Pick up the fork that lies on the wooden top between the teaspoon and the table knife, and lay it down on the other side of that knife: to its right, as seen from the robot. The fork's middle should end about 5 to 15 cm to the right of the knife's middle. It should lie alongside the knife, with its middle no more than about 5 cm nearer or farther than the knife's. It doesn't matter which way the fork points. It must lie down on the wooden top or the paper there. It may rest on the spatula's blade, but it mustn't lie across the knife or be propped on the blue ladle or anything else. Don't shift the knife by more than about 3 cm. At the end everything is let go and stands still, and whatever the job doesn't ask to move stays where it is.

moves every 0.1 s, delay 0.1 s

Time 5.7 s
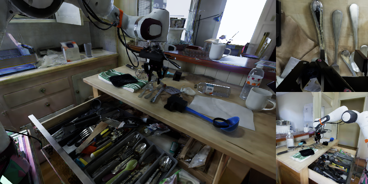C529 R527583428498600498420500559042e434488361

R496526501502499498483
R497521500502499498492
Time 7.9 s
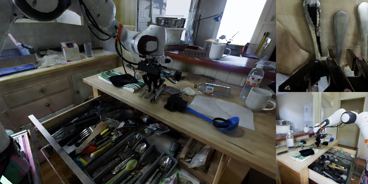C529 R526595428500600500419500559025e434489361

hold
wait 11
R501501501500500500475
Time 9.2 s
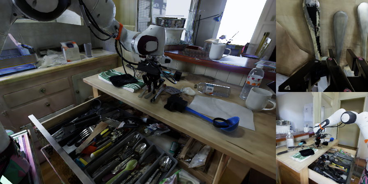C529 R526595428500600500419500559025e434489361

R501501501500500500475
R501501501500500500479
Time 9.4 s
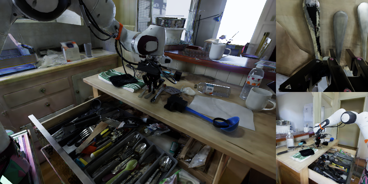C529 R526595428500600500419500559018e434489361

R501501501500500500486
R501501501500500500486
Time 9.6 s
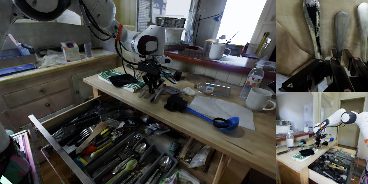C529 R526595428500600500419500559014e435489361

R501501501500500500486
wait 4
R501492500
R501482499
R508470495501500499490
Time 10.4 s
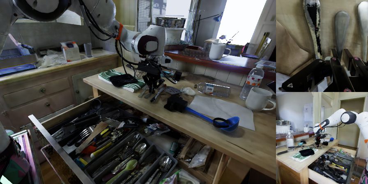C529 R526595429500600500419500558014e435489361

R513460489502500498490
R521463479503500498490
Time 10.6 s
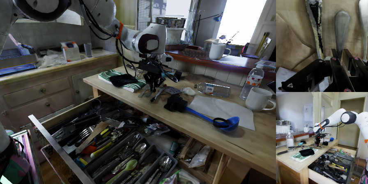C529 R528593429502600502419501559014e435489361

R526469470504500498490
R521478472504500499490
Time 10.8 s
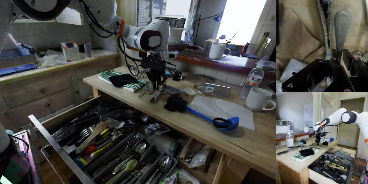C529 R533588427504600503419501558014e435488360

R522488472504501499490
R522494477505500498490
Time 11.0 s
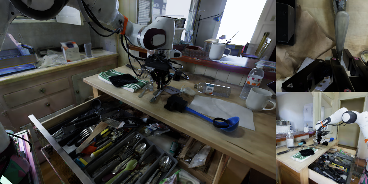C529 R539586421505600505419501559014e437488357

R521496481505500498490
R516504486504500498490
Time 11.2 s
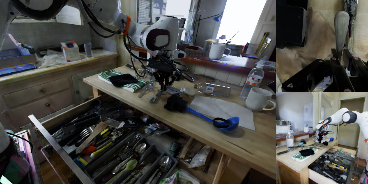C529 R542585419506600507419501559014e437488356

R511510491
R506513495
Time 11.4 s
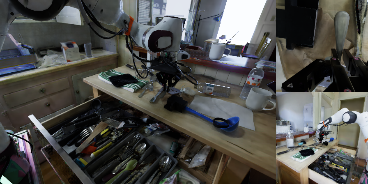C529 R545587415507599509419501559014e439489355

R504513498
R502509499
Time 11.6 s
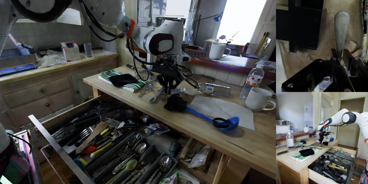C529 R546590415507599509419501559014e440490355

R501506499
R500504500
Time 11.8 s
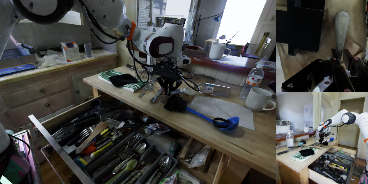C529 R546591415507599509419501559014e440490355

R500504500
R499504500
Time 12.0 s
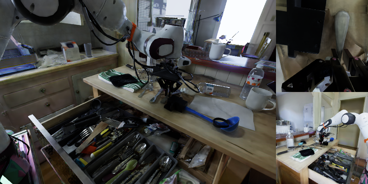C529 R547593415507599509419501559014e441491355

R499504500
R498502500
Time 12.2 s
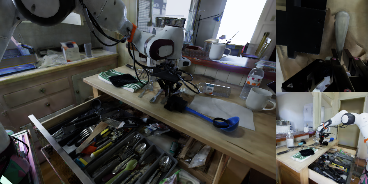C529 R547593415508599509419501559014e441491356

R497502499
R497502499
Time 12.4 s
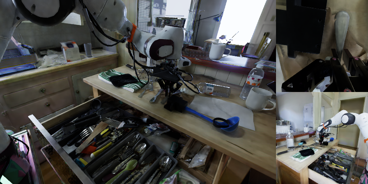C529 R547593415508599509419501559014e441491356

R497502499
R497502499
R497502499
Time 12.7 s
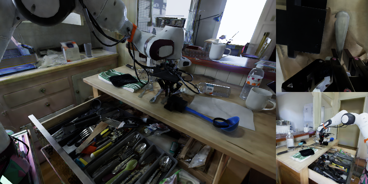C529 R547593415508599510419500559014e441491355

R497502499
R497502499
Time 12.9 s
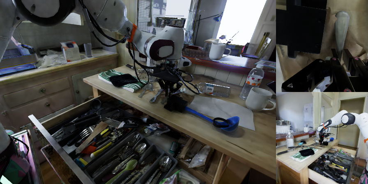C529 R547593415508599510419500559014e441491355

R497502499
R497502499
R497502499500500501514
R497502499500500501510
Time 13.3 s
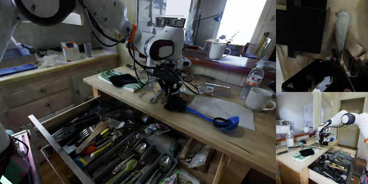C529 R547593415508599510419500559014e441491355

R497502499500500501510
R498499499
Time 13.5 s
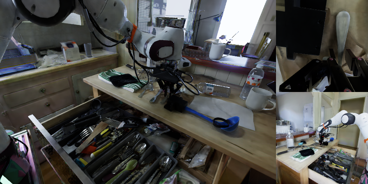C529 R547594415507599510419500559023e441491355

R500496500
R500494500
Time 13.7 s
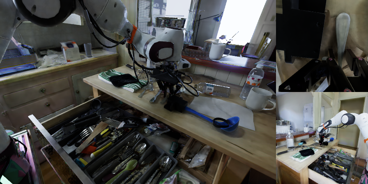C529 R546595415507599510419500559024e441492356

R500494500
R500494500
R500494500
R500495500
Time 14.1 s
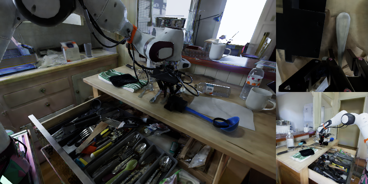C529 R547595415507599510419500559024e441491355

R499497500
R498490499
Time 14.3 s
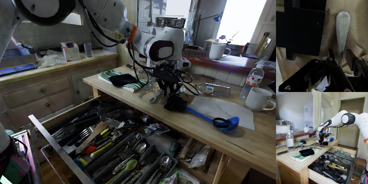C529 R547594415507599510419500559024e441491355

R498483498
R497471497
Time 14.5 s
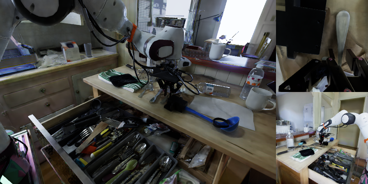C529 R547592415508599511419500559024e441490355

R495460496
R493452494499500501530
